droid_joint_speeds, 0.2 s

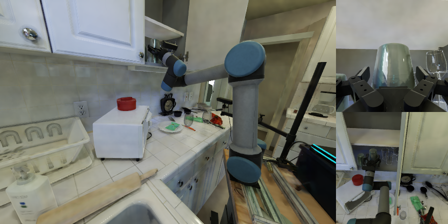R joints -203 -77 93 -224 -97 -4, 630 -148 595, 76 -45 47, -51 -86 0, 85. Camera 252 633 429, 30 -90 -31, -94 -33 6

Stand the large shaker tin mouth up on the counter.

[0.00, 0.00, -0.01, 0.00, 0.00, 0.00, 0.05]
